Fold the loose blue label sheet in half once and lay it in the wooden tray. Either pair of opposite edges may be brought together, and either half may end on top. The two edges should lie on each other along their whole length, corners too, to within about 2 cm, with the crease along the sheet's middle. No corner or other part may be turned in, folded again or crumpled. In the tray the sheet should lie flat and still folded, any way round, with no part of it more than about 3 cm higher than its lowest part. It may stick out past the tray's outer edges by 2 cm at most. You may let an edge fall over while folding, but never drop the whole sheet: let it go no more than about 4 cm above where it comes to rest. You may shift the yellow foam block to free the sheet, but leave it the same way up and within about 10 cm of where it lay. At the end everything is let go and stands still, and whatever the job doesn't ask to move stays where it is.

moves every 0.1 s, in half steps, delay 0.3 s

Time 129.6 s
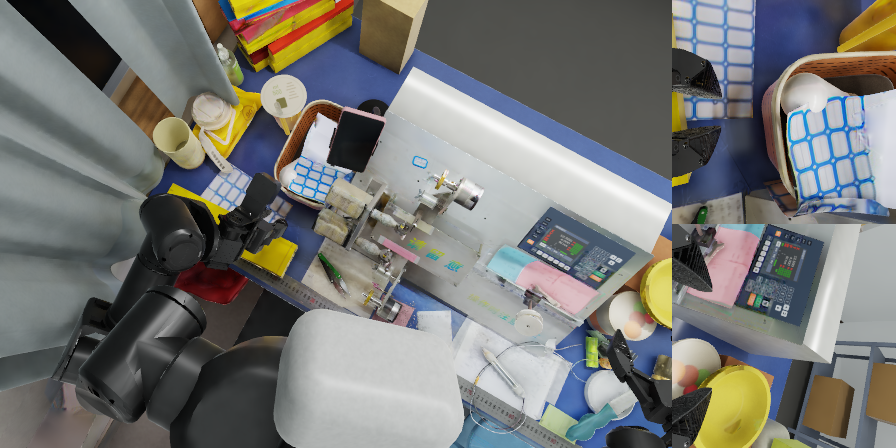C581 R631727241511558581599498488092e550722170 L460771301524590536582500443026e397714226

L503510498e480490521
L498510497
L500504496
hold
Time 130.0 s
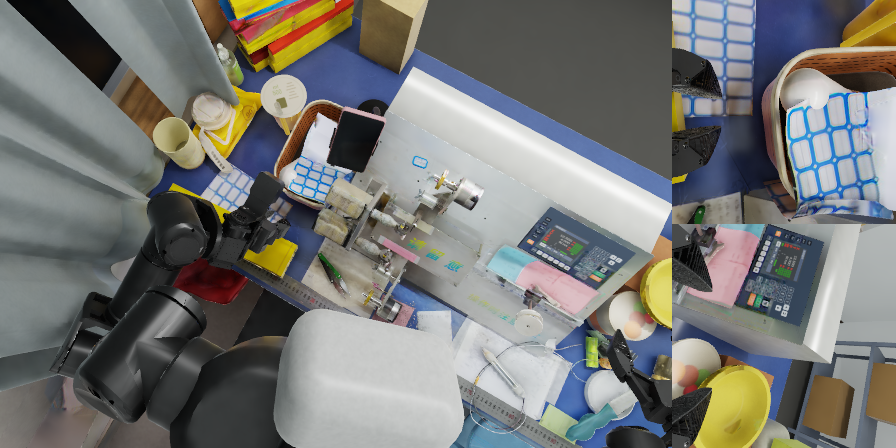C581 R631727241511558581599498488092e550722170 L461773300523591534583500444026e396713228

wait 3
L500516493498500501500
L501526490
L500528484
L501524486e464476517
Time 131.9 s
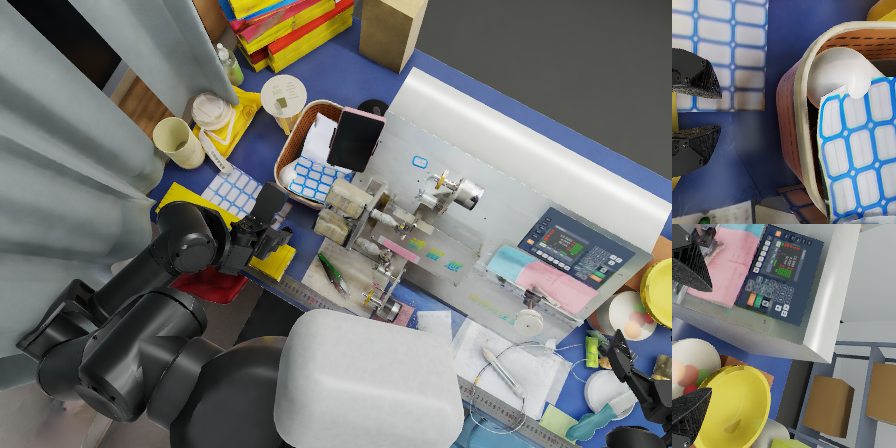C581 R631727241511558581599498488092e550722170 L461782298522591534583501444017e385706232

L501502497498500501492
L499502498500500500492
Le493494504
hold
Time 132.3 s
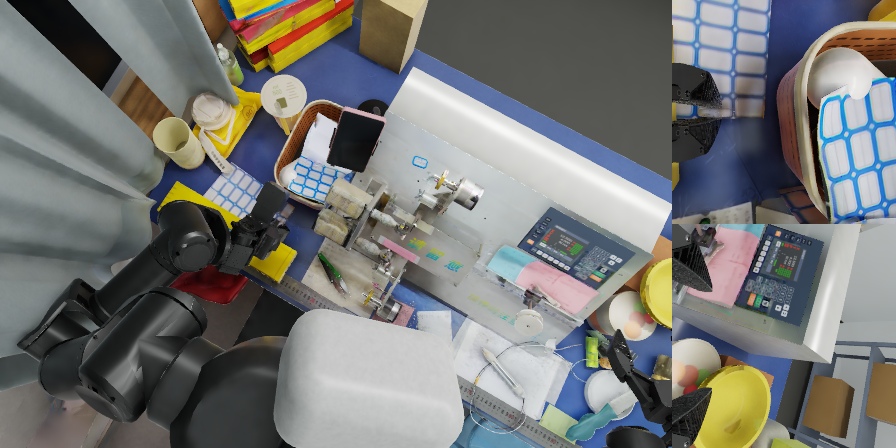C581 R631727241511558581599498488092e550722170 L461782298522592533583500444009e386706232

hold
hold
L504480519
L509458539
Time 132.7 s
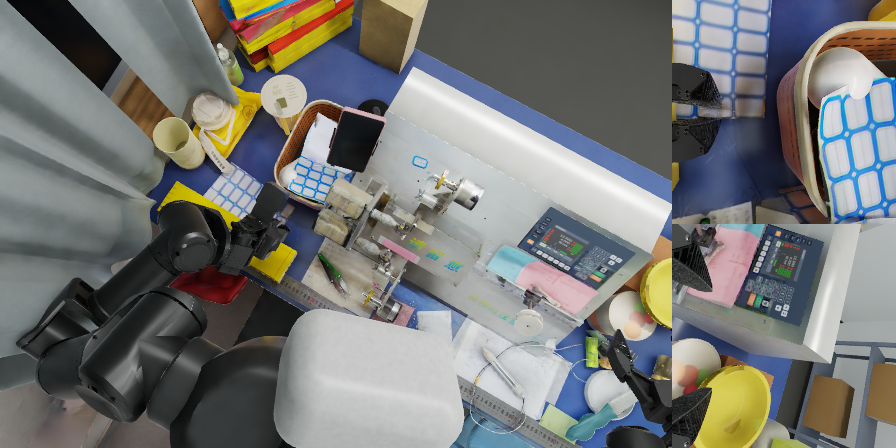C581 R631727241511558581599498488092e550722170 L461782298522592533583500444009e386707234

L509422550503500498493
L504400542e490488557
L502390534505498497493e464462568
L496388528
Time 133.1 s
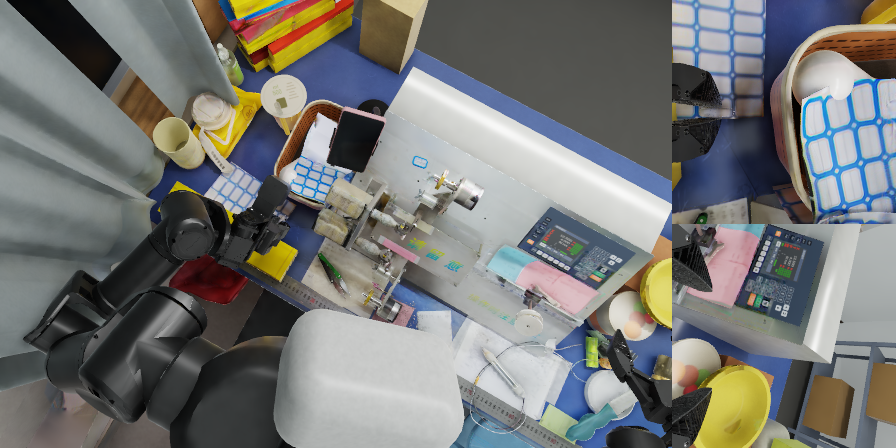C581 R631727241511558581599498488092e550722170 L462773301522593530582499443009e386706240

L489388525
L486390527e443406576
L469420537e444408551
L448452542505502504493
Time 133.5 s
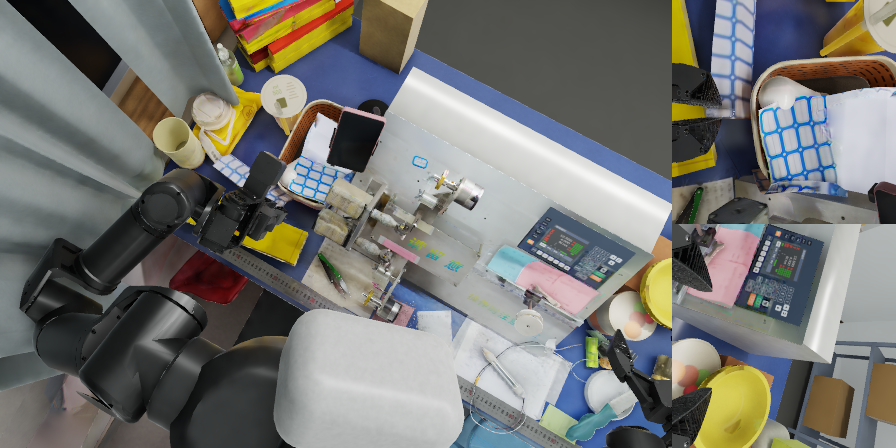C581 R631727241511558581599498488092e550722170 L462753303523592530582498443009e381699250

L448468538
L448470542
L445474544e479466496
L447476543e479464496
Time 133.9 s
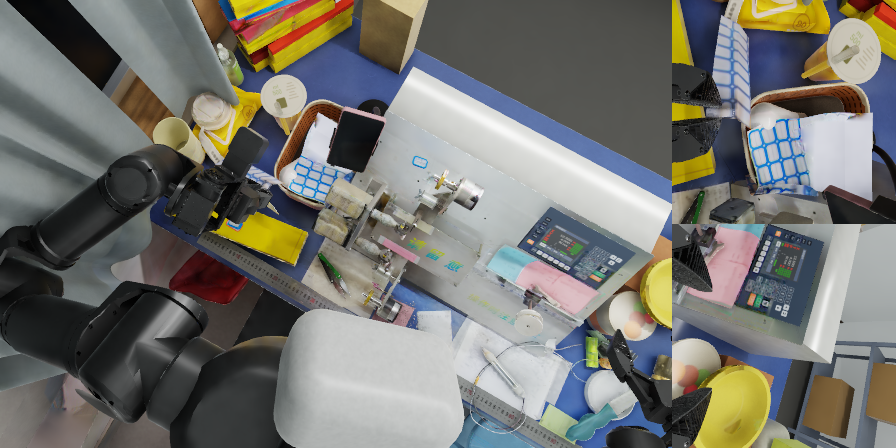C581 R631727241511558581599498488092e550722170 L454741310523592532582499442009e373687257

L444476543
L443476545
L448476542
L473458532501482495493e479454496
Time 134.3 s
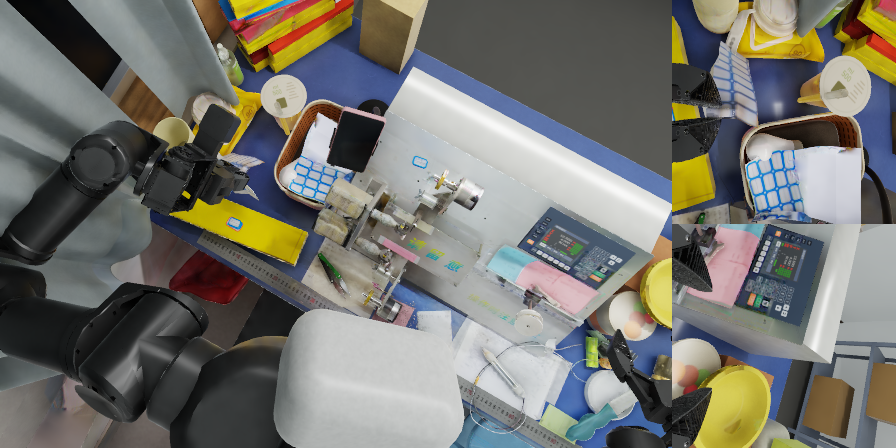C581 R631727241511558581599498488092e550722170 L442736318523592531581500442008e370681256

L492440521499466491493e474442495
L494436513499464494493
L493440516499464494493
L493438520499464494493
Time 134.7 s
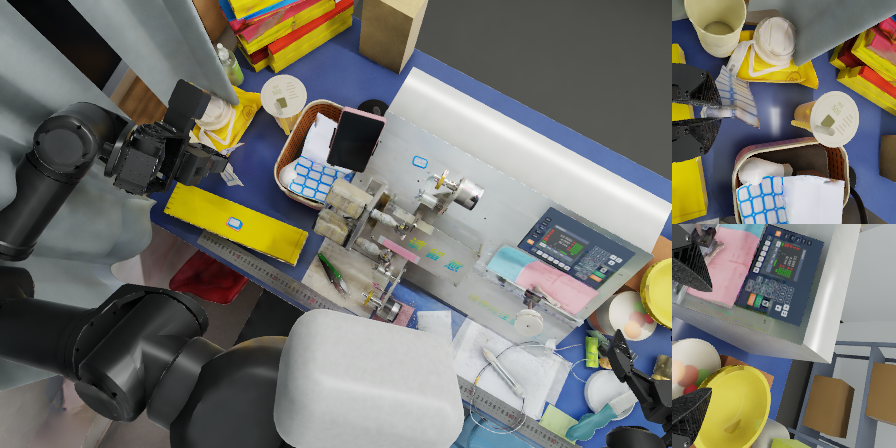C581 R631727241511558581599498488092e550722170 L437727323522592534590495456008e367676256

L493438523500464493493
L490438527503466494493e489464497
L490440529503466494493e487460498
L486440531503464494493
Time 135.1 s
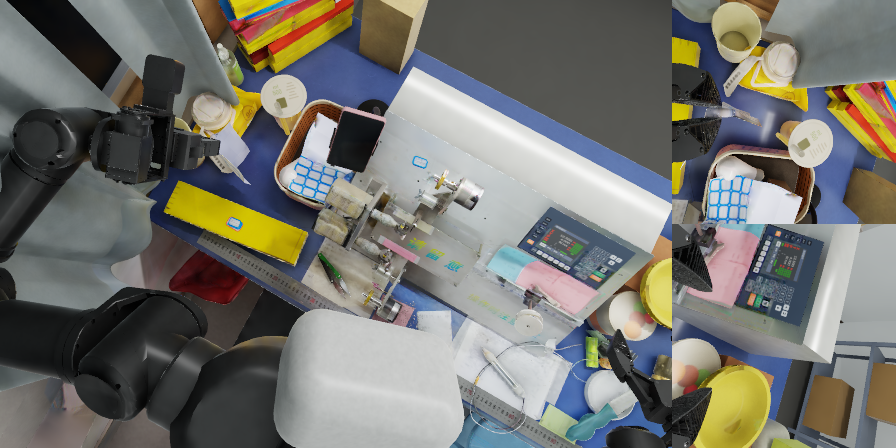C581 R631727241511558581599498488092e550722170 L435716327517591537597490479008e365671255

L486442531503464494493
L489442532504464491493
L492438533504466491493e494462510
L491438531505466492493e495454515
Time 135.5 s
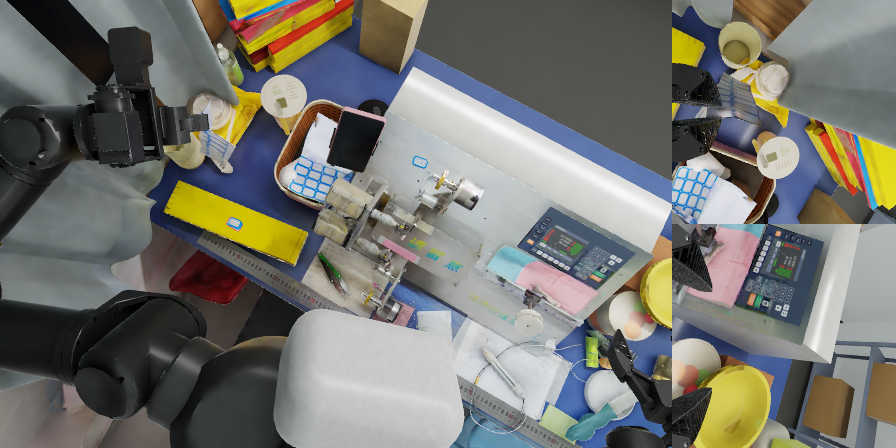C581 R631727241511558581599498488092e550722170 L432704334511590542598484509009e364665256

L488440530503464494493
L490440529502464492493
L492438533503466494493
L495464519502482496493
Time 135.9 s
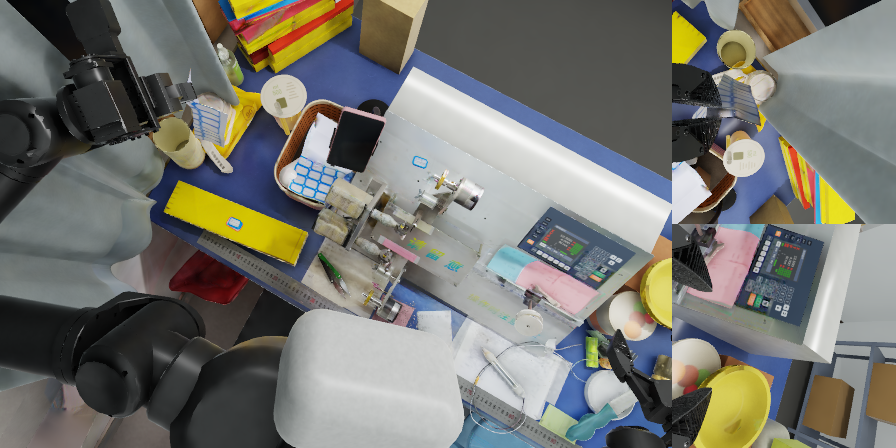C581 R631727241511558581599498488092e550722170 L428692340505589546591478534009e364658258

L499488505
hold
hold
hold
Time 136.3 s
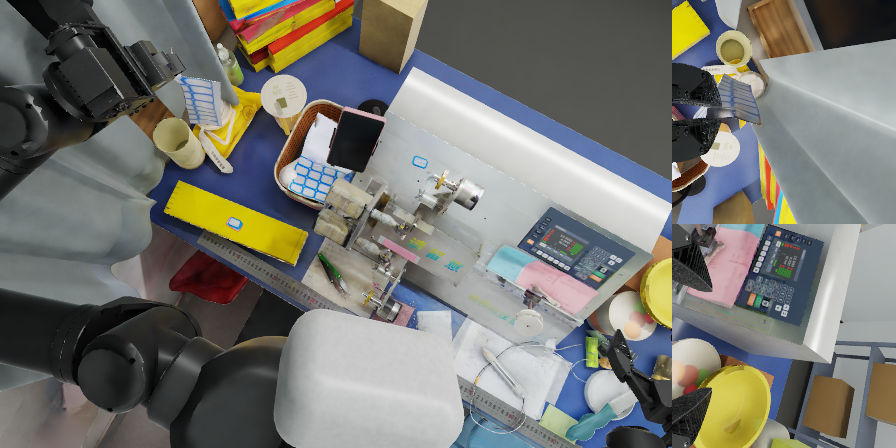C581 R631727241511558581599498488092e550722170 L427686343502588547586475544009e364654260

hold
hold
hold
hold
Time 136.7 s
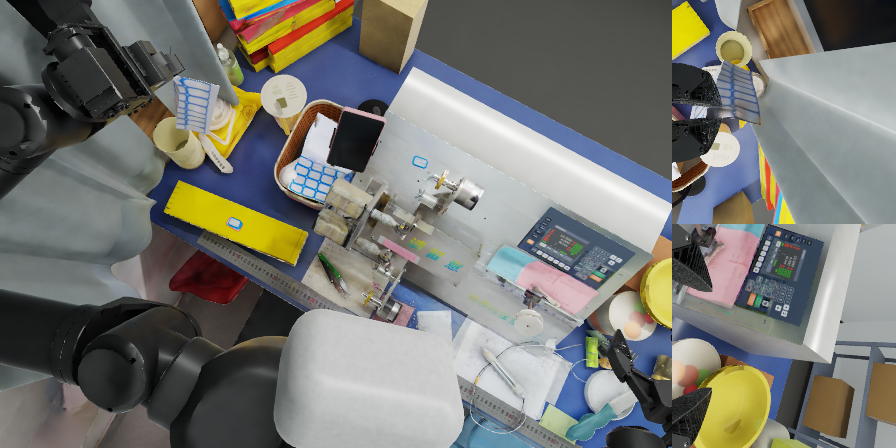C581 R631727241511558581599498488092e550722170 L427686343502588547586475544009e364654260

hold
hold
hold
hold
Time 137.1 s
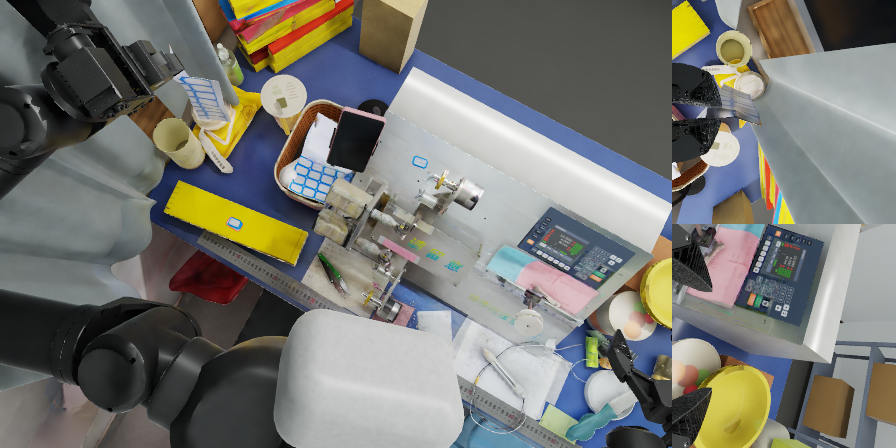C581 R631727241511558581599498488092e550722170 L427686343502588547586475544009e364654260

hold
hold
hold
hold
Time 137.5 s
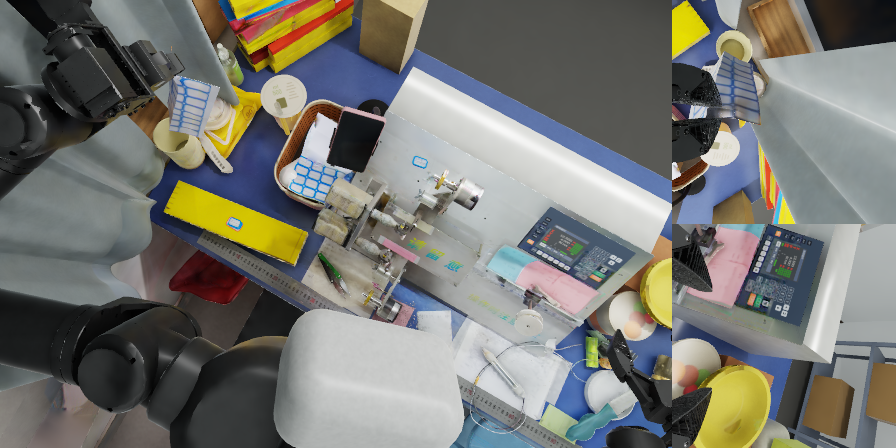C581 R631727241511558581599498488092e550722170 L427686343502588547586475544009e364654260

hold
hold
hold
hold
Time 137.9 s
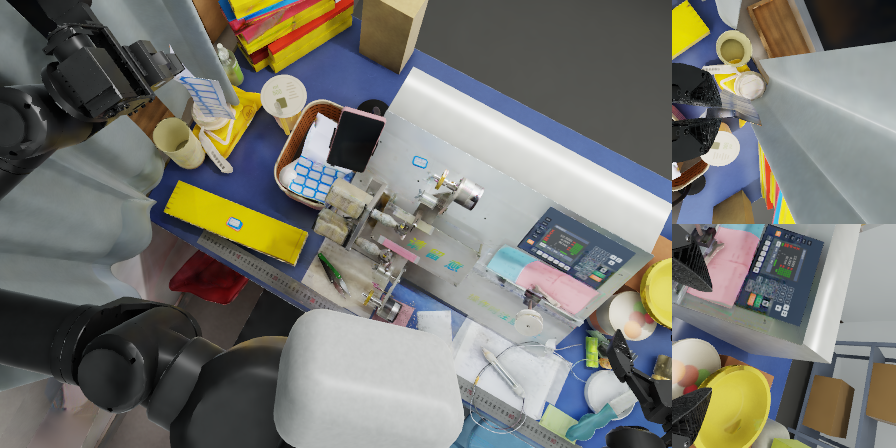C581 R631727241511558581599498488092e550722170 L427686343502588547586475544009e364653260

hold
hold
hold
hold
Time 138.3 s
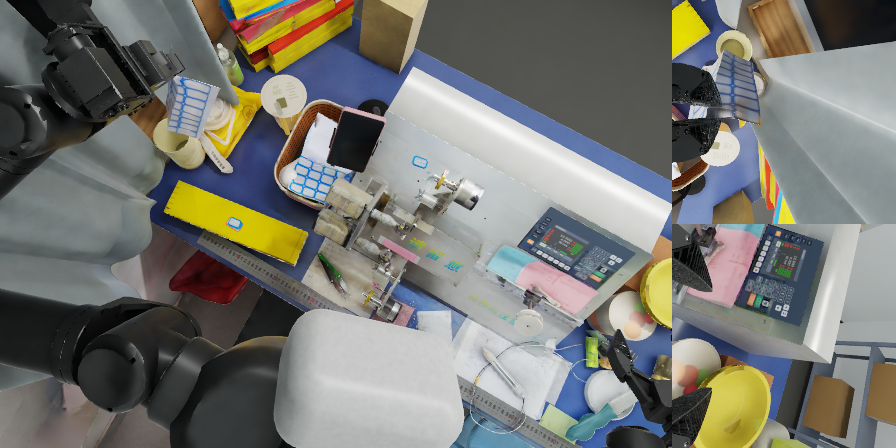C581 R631727241511558581599498488092e550722170 L427686343502588547586475544009e364653260

hold
hold
hold
hold
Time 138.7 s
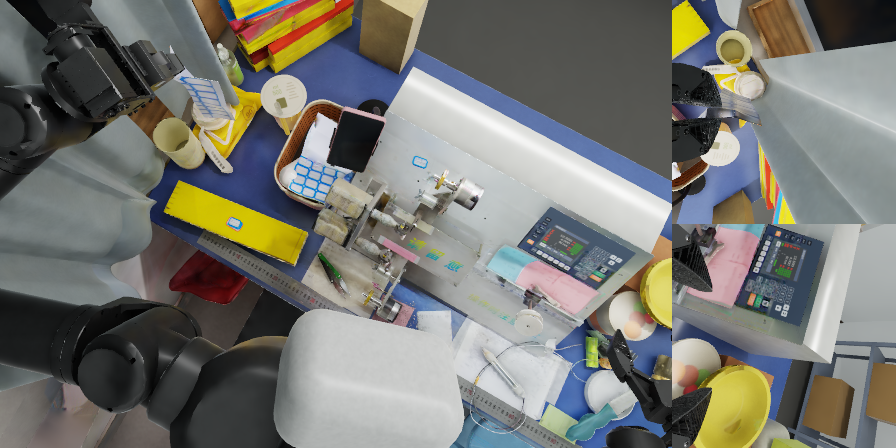C581 R631727241511558581599498488092e550722170 L427686343502588547586475544009e364653260

hold
hold
hold
hold
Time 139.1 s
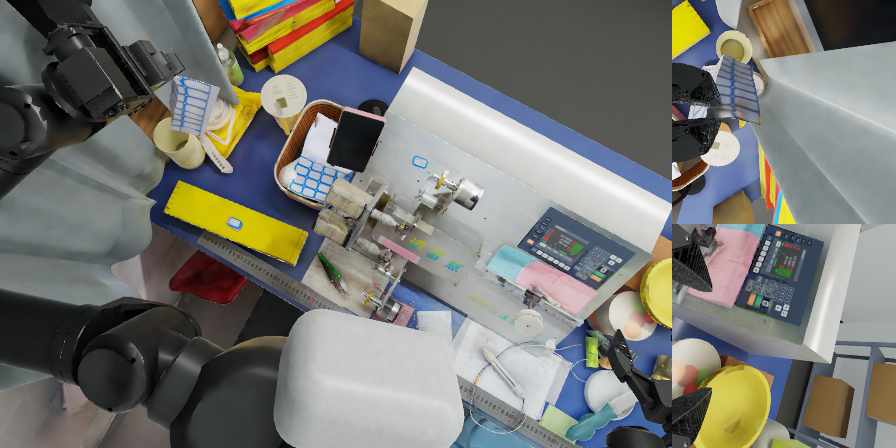C581 R631727241511558581599498488092e550722170 L427686343502588547586475544009e364653260

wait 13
L473502514500490500493
L445502525500482500493
L430504530500476500493
L453504519500484500493
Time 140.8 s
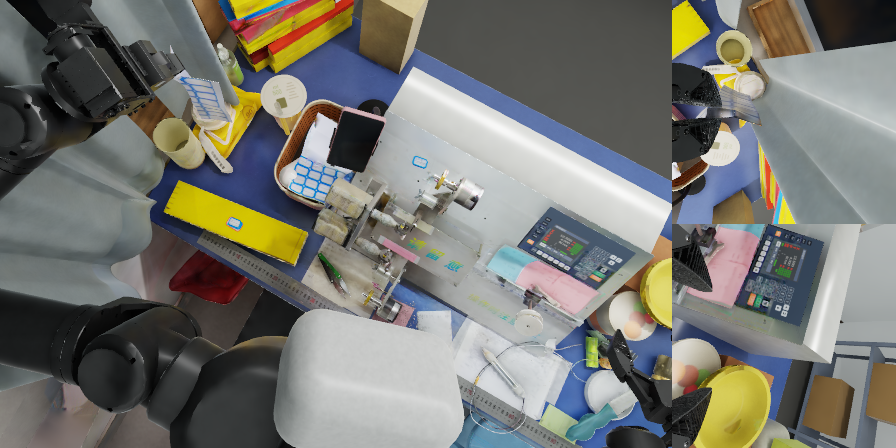C581 R631727241511558581599498488092e550722170 L424685345500588547584474547009e363654259

L456506519500486500493e495484487
L440506528501484502493e495480487
L427504534501480502493
L454504520500486500493
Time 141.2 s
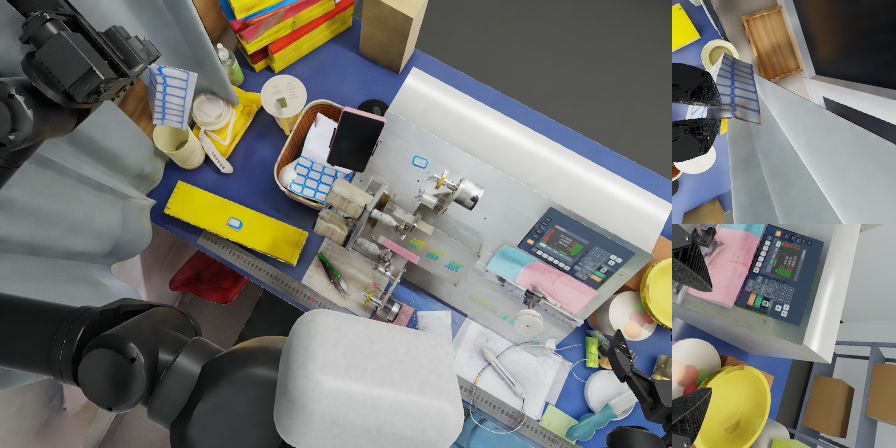C581 R631727241511558581599498488092e550722170 L414686350495588548578474557009e363653258

L456504524500490500493
L444504535500488500493
L436506540500486500493
L460504523500492500493e501482502
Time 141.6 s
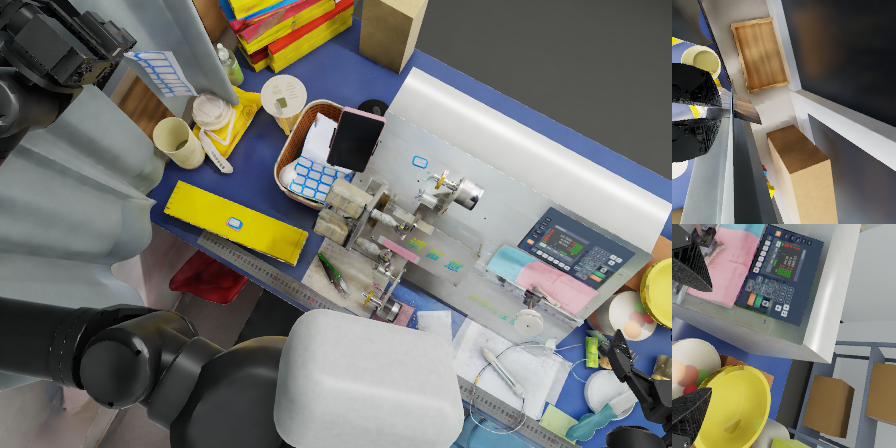C581 R631727241511558581599498488092e550722170 L405687355491588547573474563009e363651257

L460508526500492500493e500480504
L445508537498490501493
L437510542498488501493
L461506528500494500493
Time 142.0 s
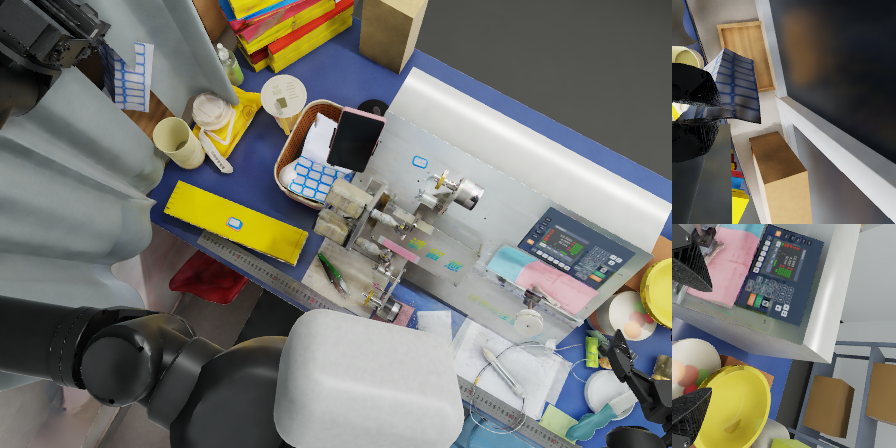C581 R631727241511558581599498488092e550722170 L395687362488587547568473568009e363650258

L471526522500494500493
L470548527500492500493
L463562529498490501493
L473566521498492501493
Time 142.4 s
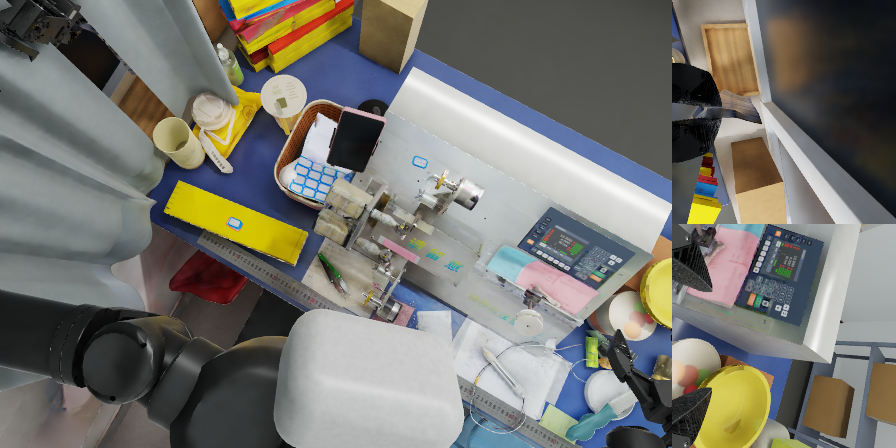C581 R631727241511558581599498488092e550722170 L386691370485587547564472572009e364649261

L487572513498494501493
L492576510
L494552506
L491550505497496502493
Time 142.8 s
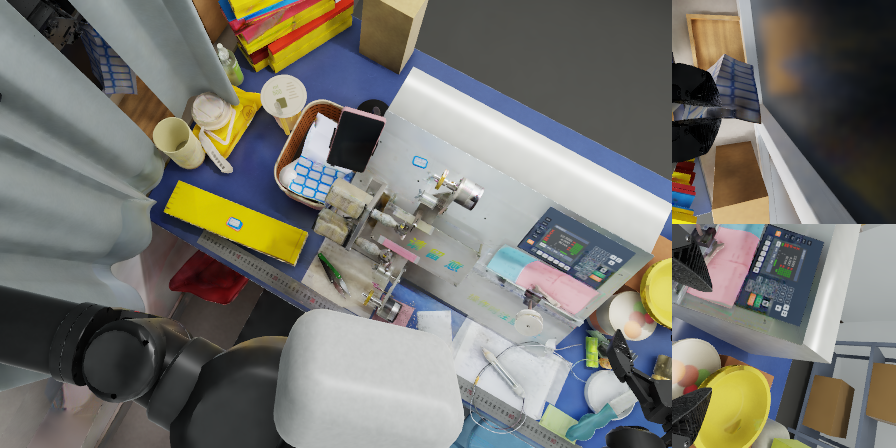C581 R631727241511558581599498488092e550722170 L382702374483587546560472575009e365649263

L493562511498494501493
L493578509498494501493
L493550504
L489550497495498503493
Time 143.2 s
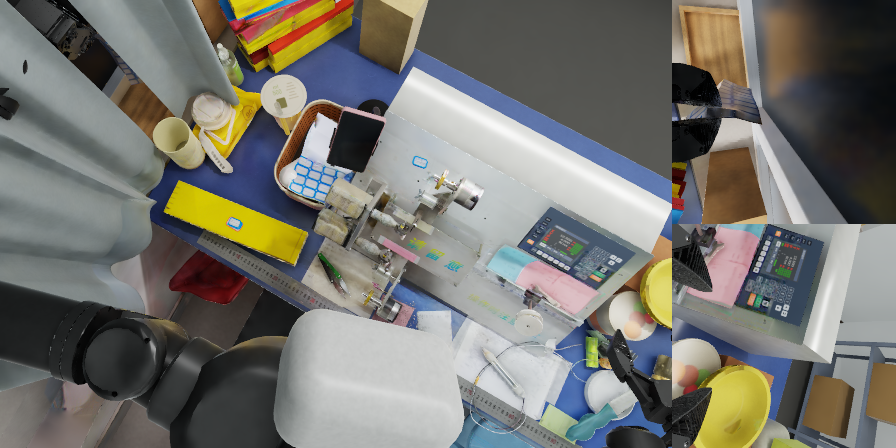C581 R631727241511558581599498488092e550722170 L381714376482587545558473576009e366649265

L486562499497496502493
L487568494495496503493
L482564481493496504493
L477562469491496505493
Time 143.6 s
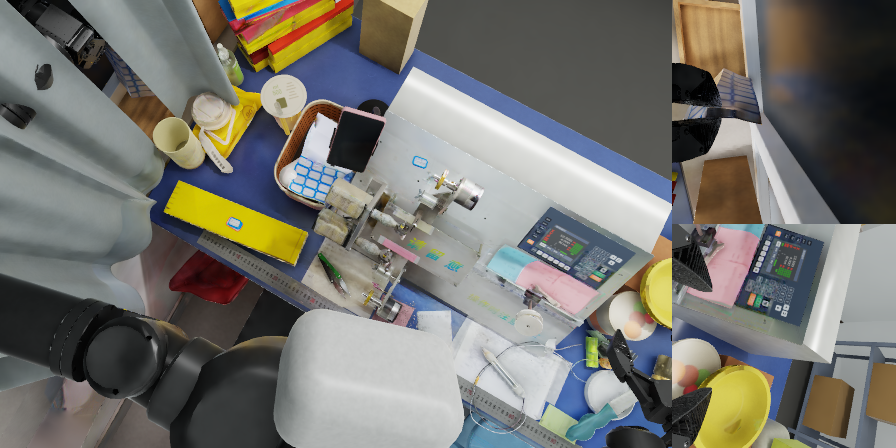C581 R631727241511558581599498488092e550722170 L380727377480588543556474578009e367650268

L479548473493496504493
L479544468495498503493
L477550460495498503493
L476542463493496504493
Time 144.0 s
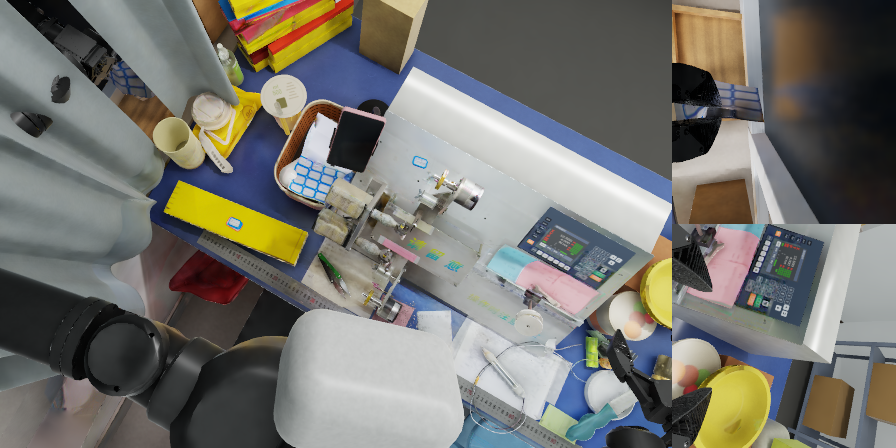C581 R631727241511558581599498488092e550722170 L376738373477589540555479581009e367651269

L477538465493498504493
L478540467495498503493
L474540464495496503493
L485522479
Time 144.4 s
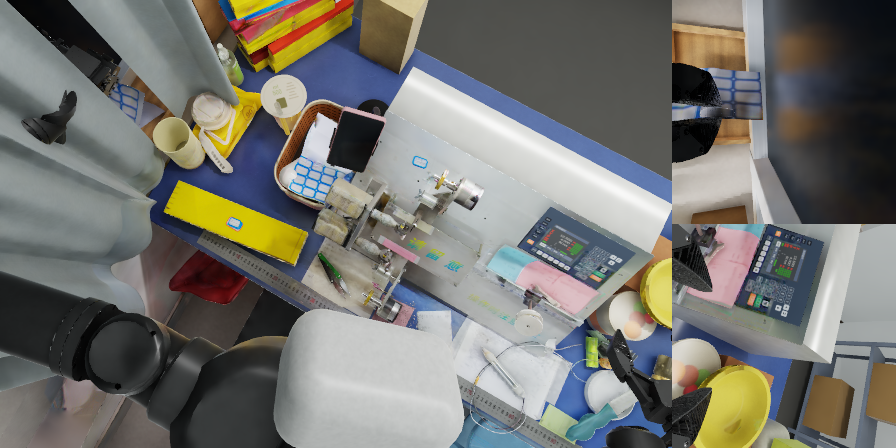C581 R631727241511558581599498488092e550722170 L372746366474590536554482582009e367651268

L487518482
L487520482497500502493
L485522479
L489516486
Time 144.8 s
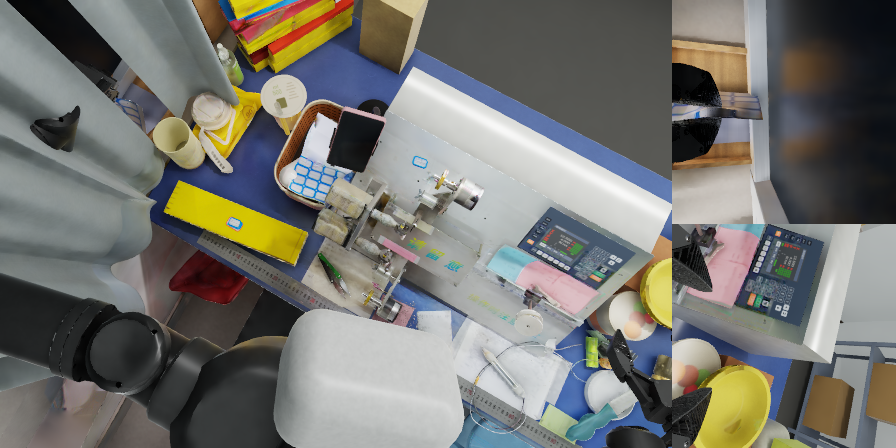C581 R631727241511558581599498488092e550722170 L370750363473590535553484583009e366651267

L490514487498498501493
L490512487
L492510491
L492508491
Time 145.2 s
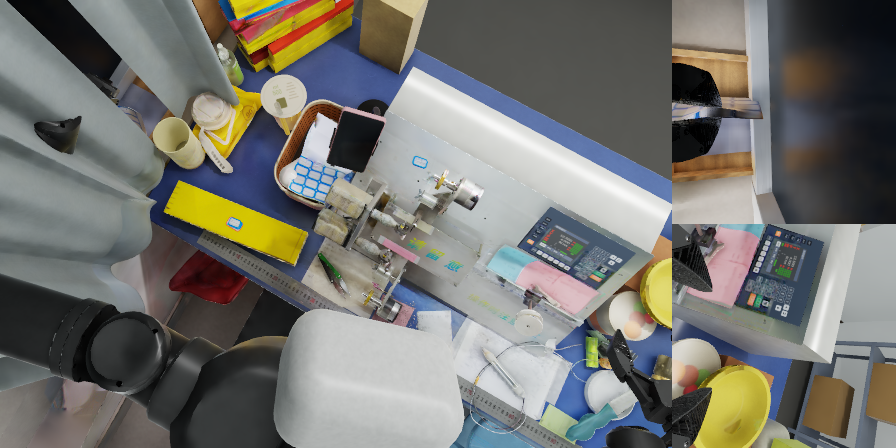C581 R631727241511558581599498488092e550722170 L368754360472590533553486584009e366651266

L492508491498498501493
L492508491
L495508491
L497504495
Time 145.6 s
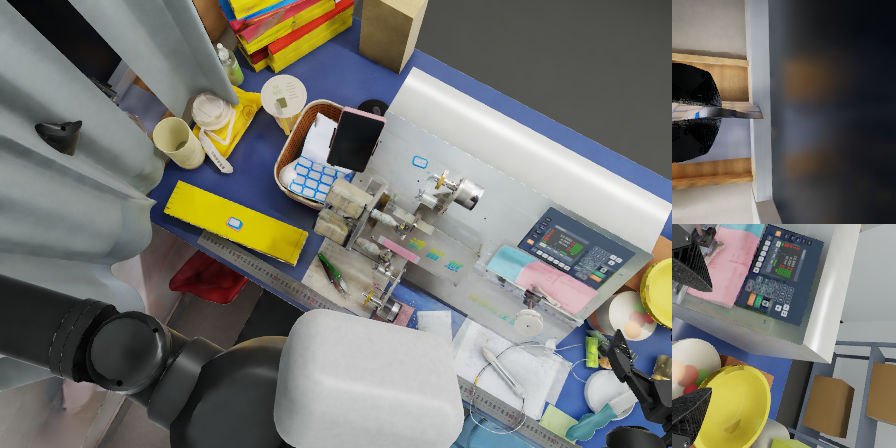C581 R631727241511558581599498488092e550722170 L367755359472590532553486584009e366652266

L498502497
hold
hold
hold
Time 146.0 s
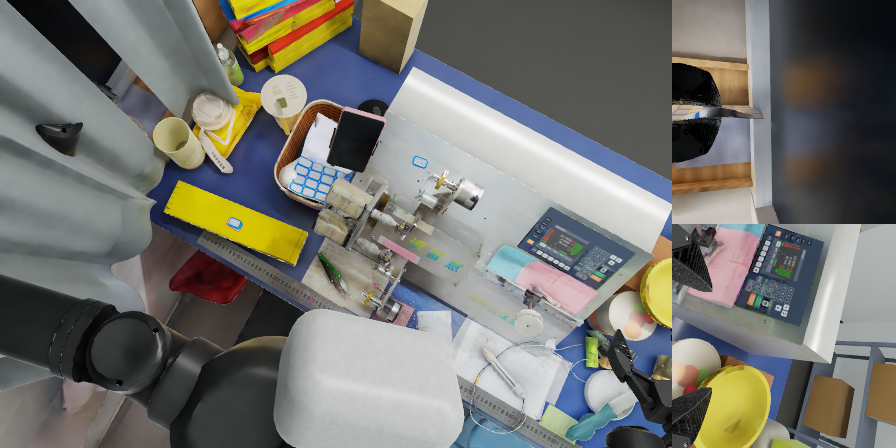C581 R631727241511558581599498488092e550722170 L366756358472590532552487584009e367652267

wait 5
L514508524
L527516546498500501493
L537520559
L536524558
L532534553
L529540548
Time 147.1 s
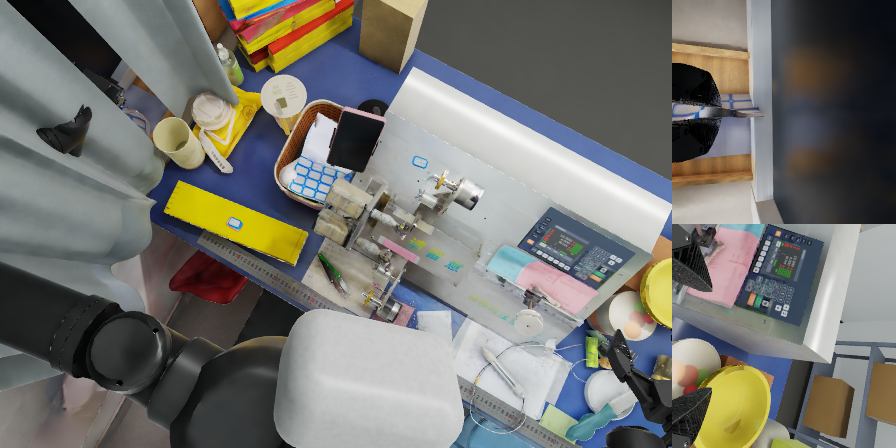C581 R631727241511558581599498488092e550722170 L372760366471591531552488584009e371654275

L515526526
L511524519
L509530520
L514530520
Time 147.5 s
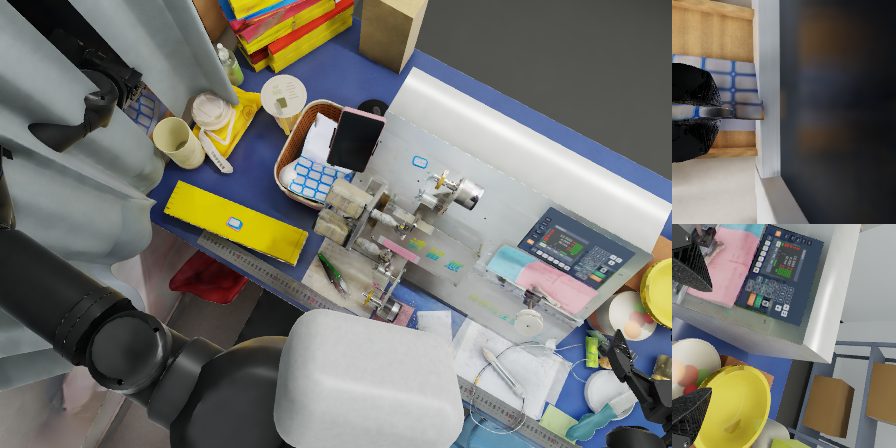C581 R631727241511558581599498488092e550722170 L376765373471591531553488584009e378658284

L507520512
L505516509
L504518507
L507518508
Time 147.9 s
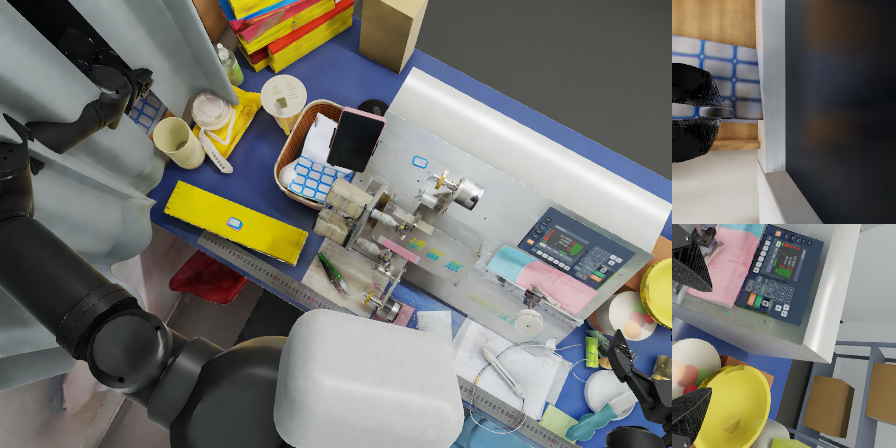C581 R631727241511558581599498488092e550722170 L378770376471591531552488584009e382660288

L506514506
L505510504
L505510504
L503510505
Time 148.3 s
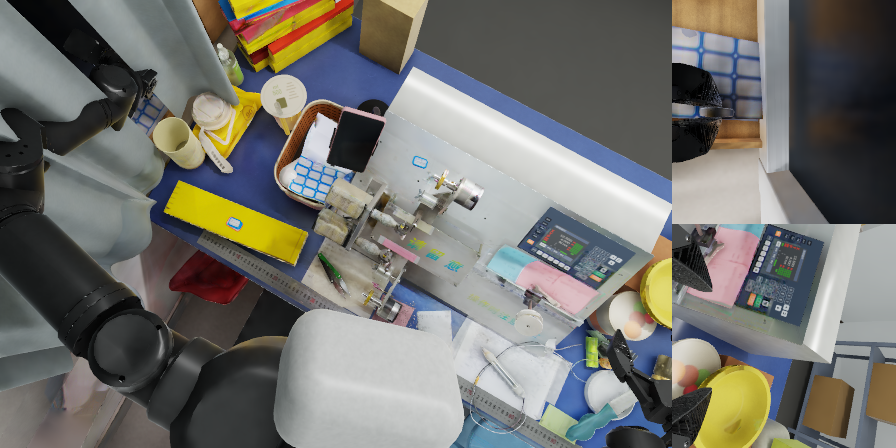C581 R631727241511558581599498488092e550722170 L379773378471591531552488584009e384662290

L503510505
L504510502
L504506502
Le498510497
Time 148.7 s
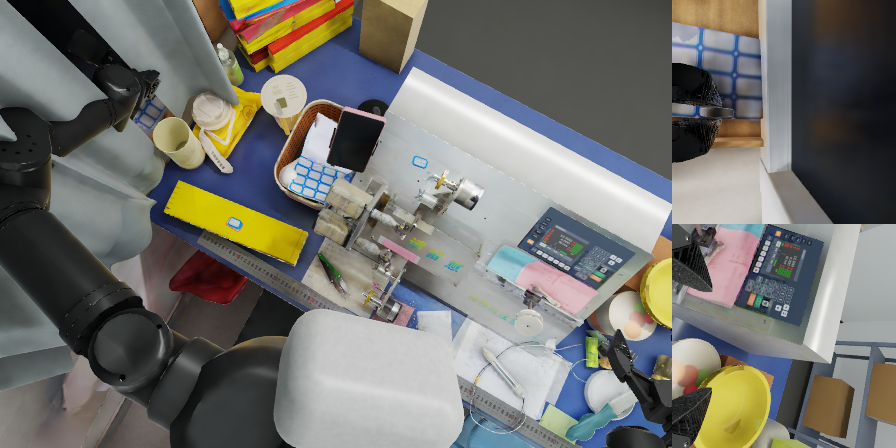C581 R631727241511558581599498488092e550722170 L379775378471591531552488584009e386663291

Le497508495
hold
hold
hold
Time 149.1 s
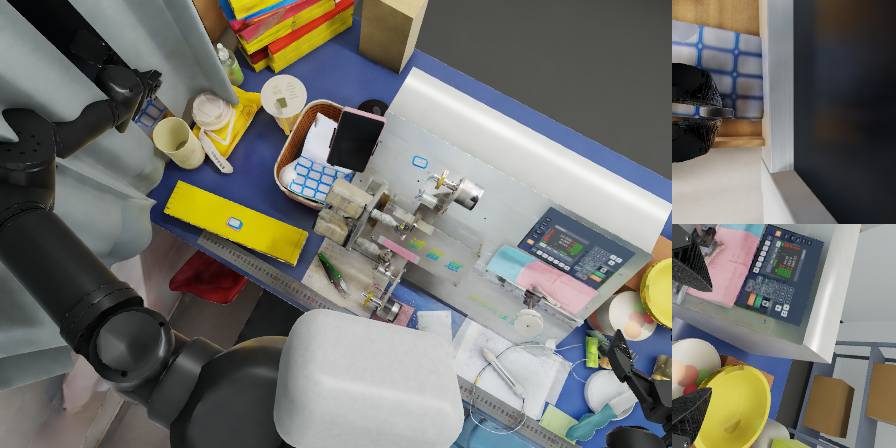C581 R631727241511558581599498488092e550722170 L380776378471591531552488584009e386664291

hold
hold
hold
hold
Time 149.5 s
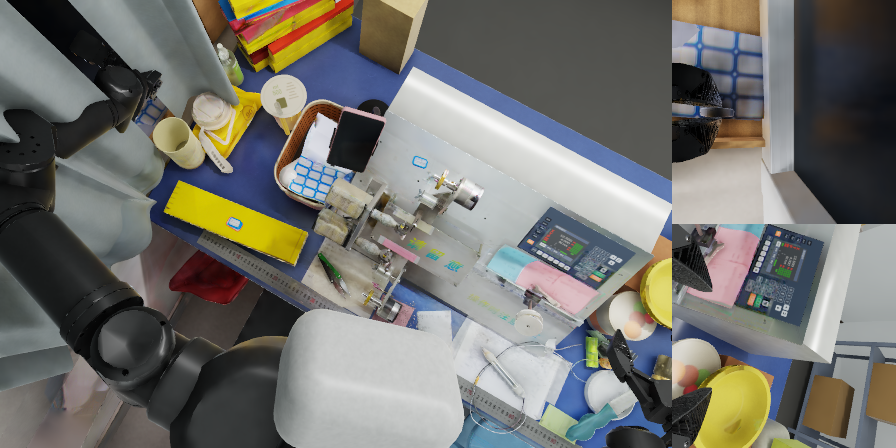C581 R631727241511558581599498488092e550722170 L380776379471591531552488584009e386664291

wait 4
L500500500500502500517
L500500500500502500517
L500500500500500500513
L500500500500500500505
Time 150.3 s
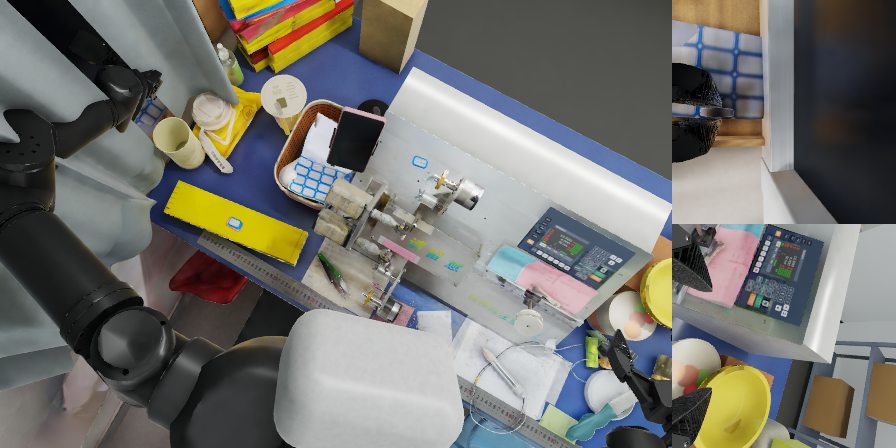C581 R631727241511558581599498488092e550722170 L380776379471591531553488584010e386664291

hold
hold
hold
L507462489
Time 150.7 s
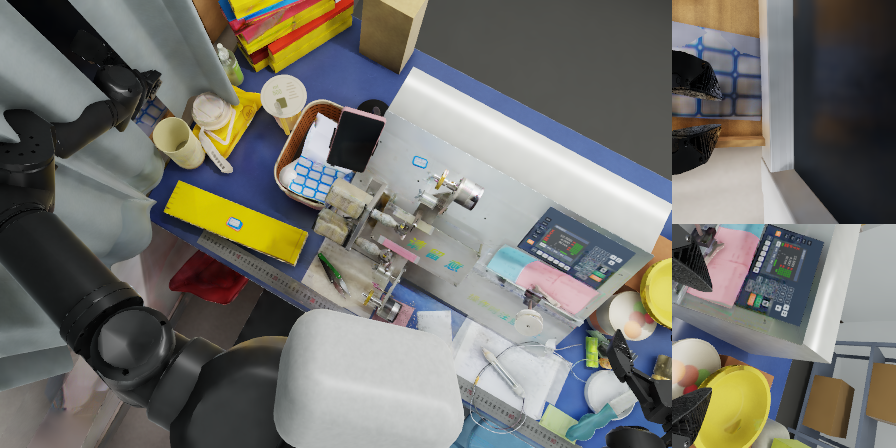C581 R631727241511558581599498488092e550722170 L379776379471591531553488584024e384663289

L512424477
L530406464501508497500
L546408447502516496500
L551412437502518496500
L551414433501518497500
L556412437501518497500
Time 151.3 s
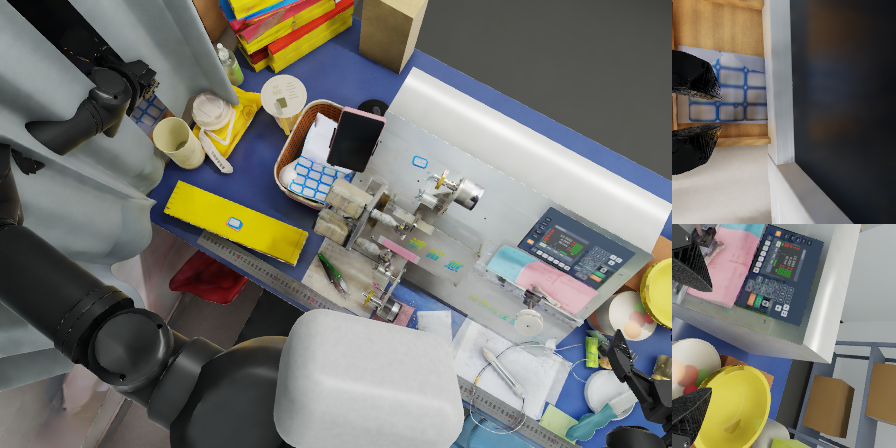C581 R631727241511558581599498488092e550722170 L384760370473591532558489581024e375656281

L558412440502518496500
L563410449505518497500
L565408452505518497500
L571406458504518495500
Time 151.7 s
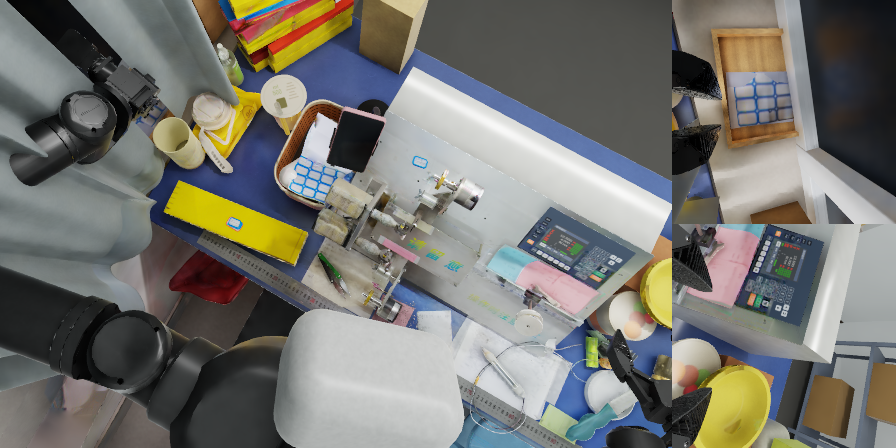C581 R631727241511558581599498488092e550722170 L394743356478591535567488573024e367650267

L569406464505516497500
L544442483503510498500
L517480497
hold
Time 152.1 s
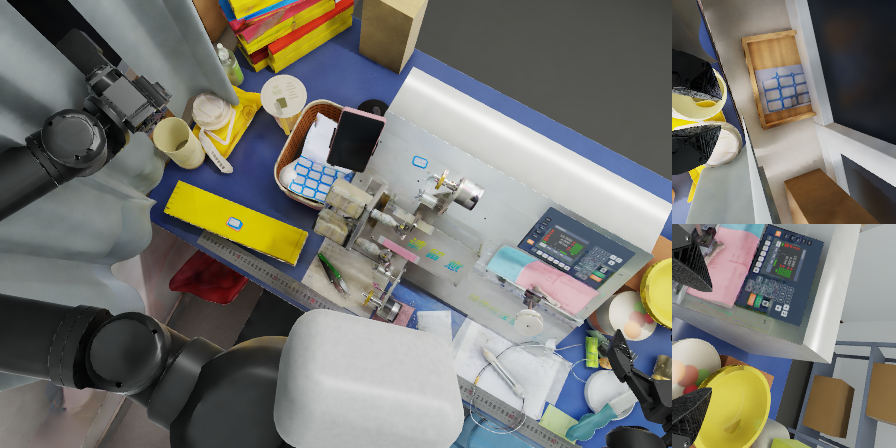C581 R631727241511558581599498488092e550722170 L407725347484591539575486564024e363647259

hold
hold
hold
hold
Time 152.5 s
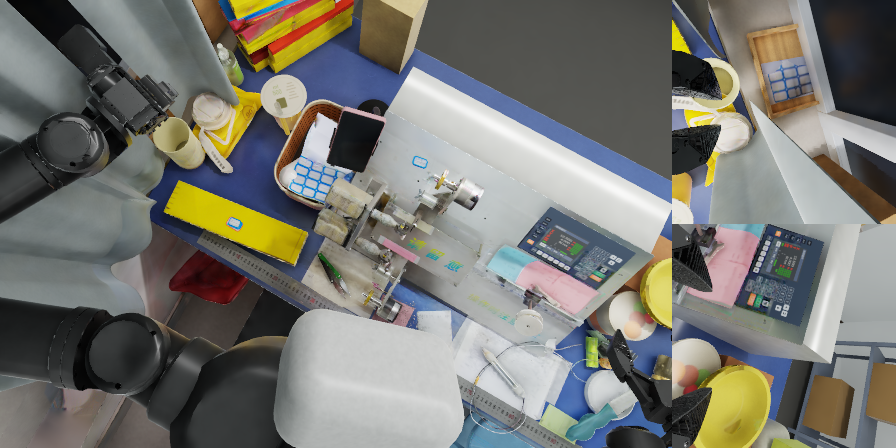C581 R631727241511558581599498488092e550722170 L410722346485590540576485563024e363647257

hold
hold
hold
hold
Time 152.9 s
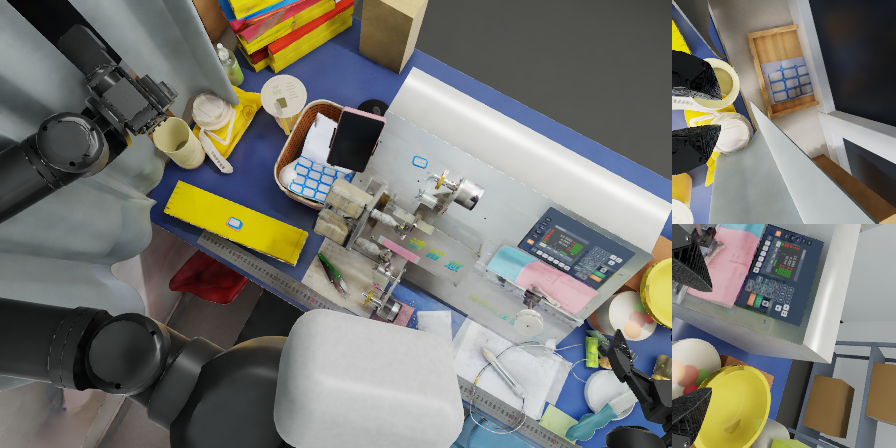C581 R631727241511558581599498488092e550722170 L410722346485590540576485563024e363647257

hold
hold
hold
hold
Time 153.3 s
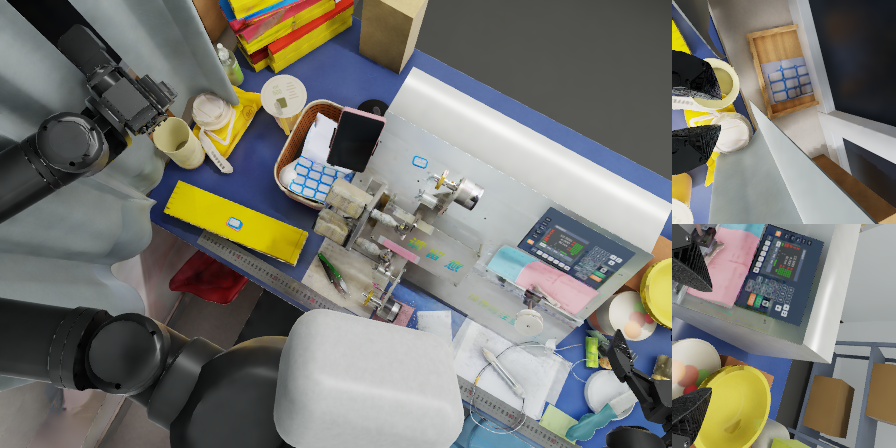C581 R631727241511558581599498488092e550722170 L410722346485590540576485563024e363647257

done
